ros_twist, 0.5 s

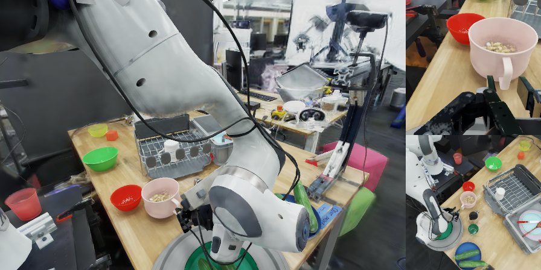R 426 -124 100, -18 88 -44, 98 20 0, 33. Camera 241 -523 534, 50 75 -43, 82 -58 -5

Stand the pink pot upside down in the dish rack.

twist: {linear: {x: -0.009, y: 0.046, z: -0.040}, angular: {x: 0.00, y: 0.00, z: 0.00}}
gripper: {position: 0.032}
